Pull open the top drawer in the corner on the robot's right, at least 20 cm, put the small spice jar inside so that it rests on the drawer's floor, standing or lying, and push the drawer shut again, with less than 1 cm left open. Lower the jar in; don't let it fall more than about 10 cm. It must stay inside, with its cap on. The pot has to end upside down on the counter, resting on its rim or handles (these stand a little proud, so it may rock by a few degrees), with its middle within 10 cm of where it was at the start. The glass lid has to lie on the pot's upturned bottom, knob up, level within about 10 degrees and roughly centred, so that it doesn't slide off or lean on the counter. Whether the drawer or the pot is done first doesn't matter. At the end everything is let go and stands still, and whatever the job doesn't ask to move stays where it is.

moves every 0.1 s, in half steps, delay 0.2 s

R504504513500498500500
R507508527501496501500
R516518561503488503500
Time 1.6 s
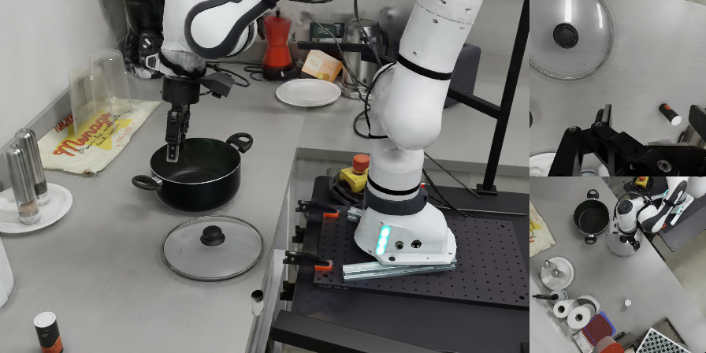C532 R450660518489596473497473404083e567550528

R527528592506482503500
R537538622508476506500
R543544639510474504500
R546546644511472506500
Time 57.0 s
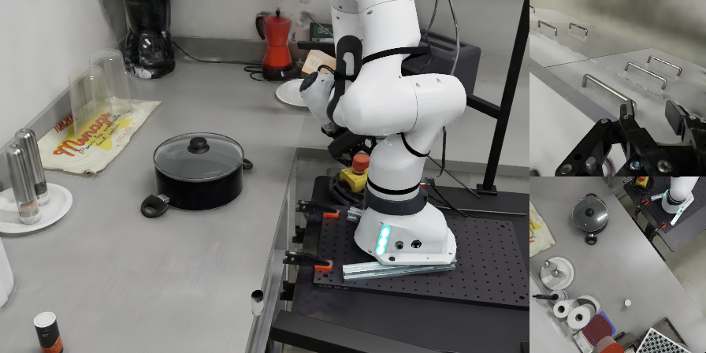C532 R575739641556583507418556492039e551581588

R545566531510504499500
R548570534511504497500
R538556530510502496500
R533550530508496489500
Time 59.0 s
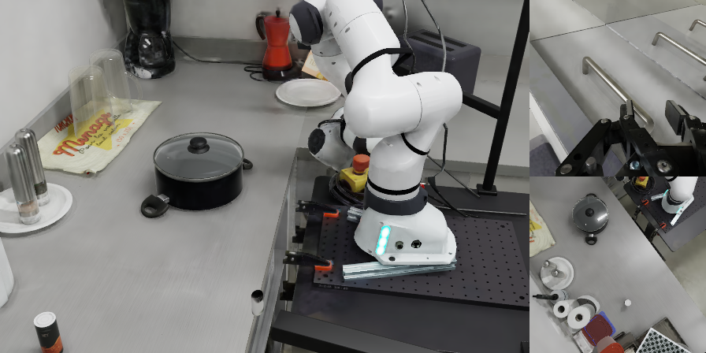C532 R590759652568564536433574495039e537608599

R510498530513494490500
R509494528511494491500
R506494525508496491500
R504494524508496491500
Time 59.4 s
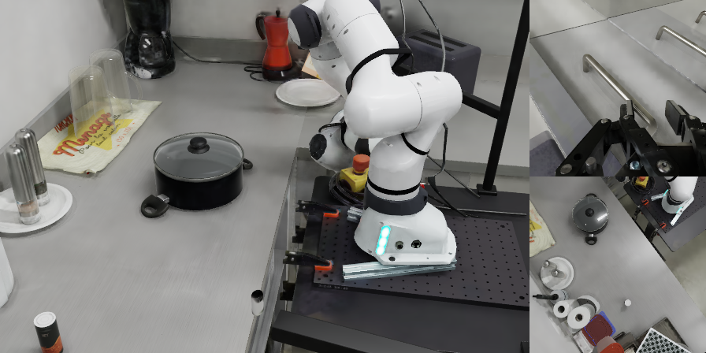C532 R591760653568561540434575498039e536610599

R504492524507496493500
R504492524507496493500
R504496518506496494500
R503498511503498494500
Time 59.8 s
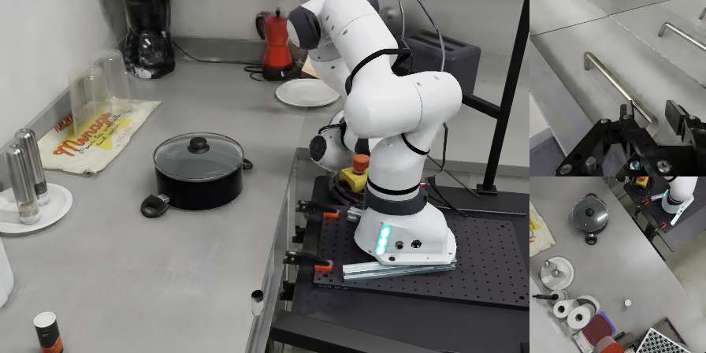C532 R592760654569560542435576499039e535611599

R501500504
hold
hold
hold
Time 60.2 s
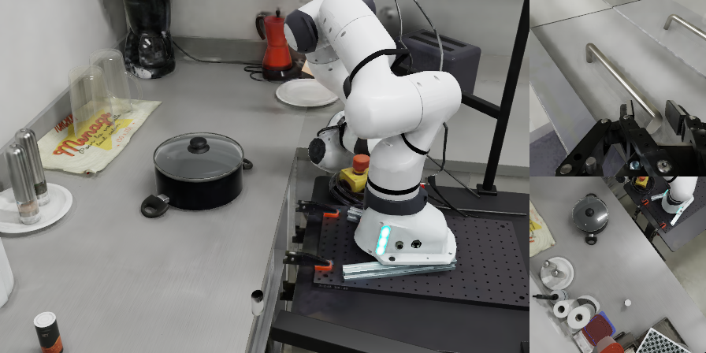C532 R592760656570557544437578499039e533612598

R501498496
hold
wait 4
R500498497499500501461
R499498499499500501461
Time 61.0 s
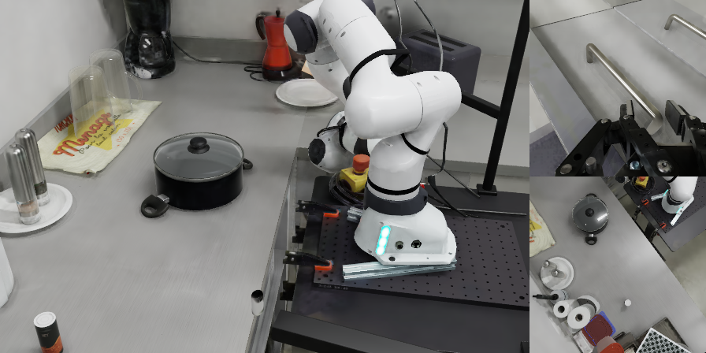C532 R592760656570557544437578500039e533612598

R499498499499500501463
R497502497499500501470
R497502497500500503470
R497502497500500503470
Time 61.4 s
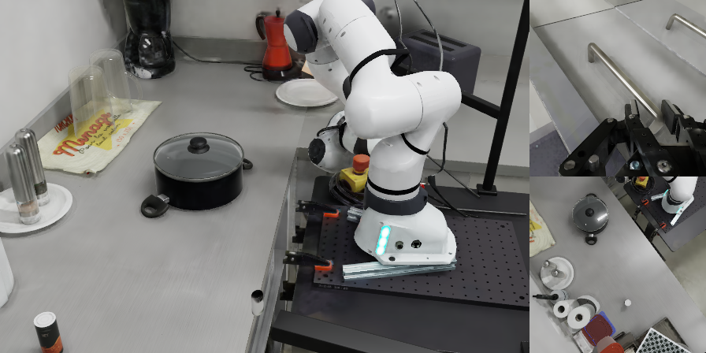C532 R592759657570556544438578499029e533612598

R497502497
R497502497
R497502497
R497502497
R497502497
R497502497
R497502494497502503490
R497502492
R497502489494504503490
R497502486492506503490
R496502479487508504490
R494502472482512504490
R493502465480514506490
R491502460479518507490
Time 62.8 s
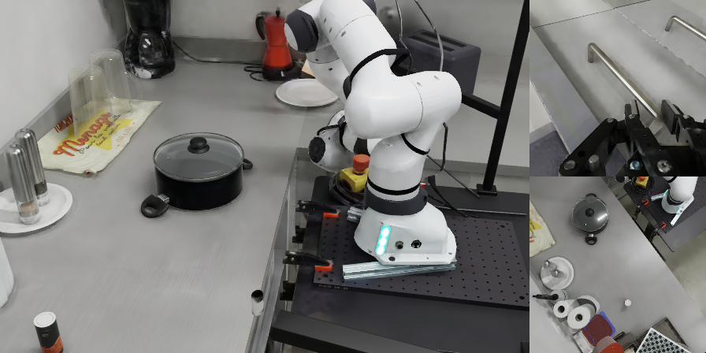C532 R592759656570558542437578498029e534611599

R491502458479518507490
R491502455479520507490
R491502455480520509490
R491502452480520509490
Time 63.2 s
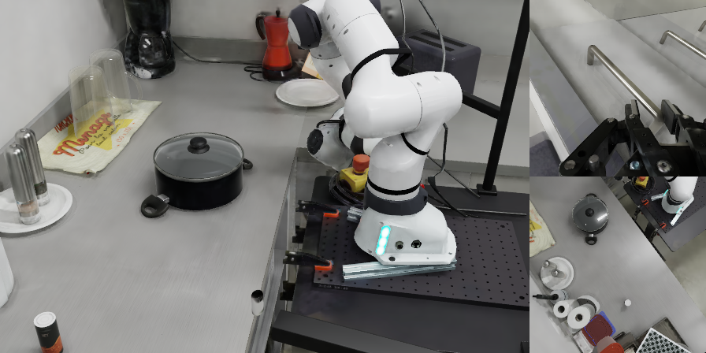C532 R592759654571562534436577493029e536609599

R491502452480522509490
R490502451480522509490
R491502449482524507490
R490500448482524507490
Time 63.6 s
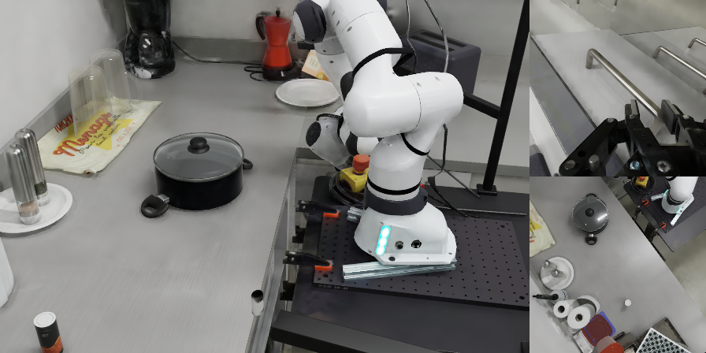C532 R591760650571566524434575489029e540607599

R490500445484522504490
R491500443484522501490
R490500442486522497490
R491500441486524494490
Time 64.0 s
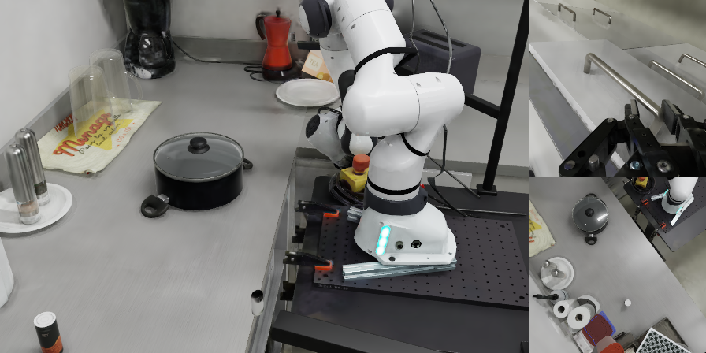C532 R590760646570570514431572488029e543605600

R491500443487522490490
R493500445489520489490
R493498451491518489490
R494498452493518487490
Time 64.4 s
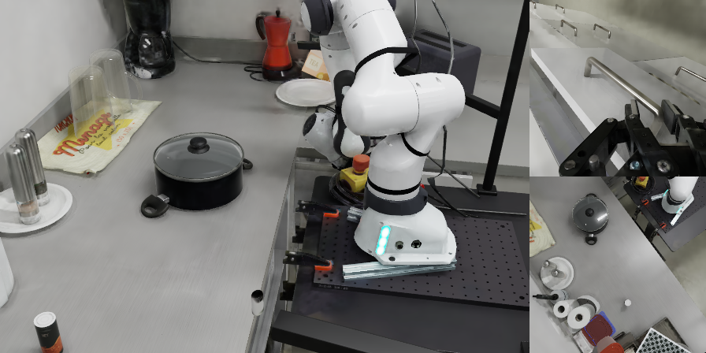C532 R590760642572569506432572488029e544604600

R494498455494518483490
R496498462497516486490
R497498466497514486490
R499498473497512486490
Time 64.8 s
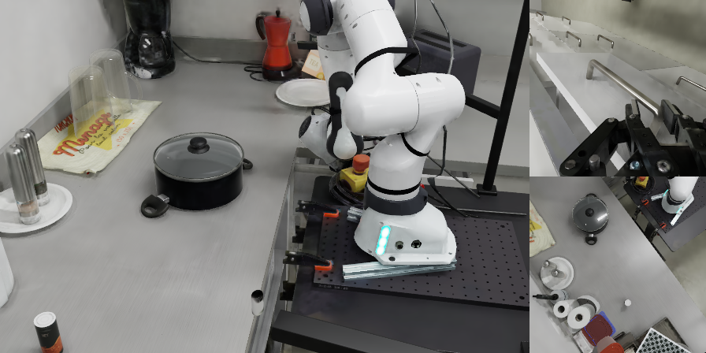C532 R589760638575566501434574489028e543605600

R499500476499510487490
R500500480497510489490
R501500482499510490490
R500500483499510490490
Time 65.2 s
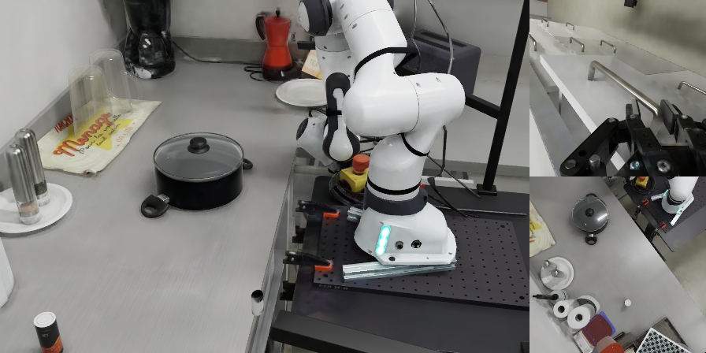C532 R588760636576565500436576489027e543605600

R501500484499508490490
R501500484499508490490
R503500489500506494490
R501500493
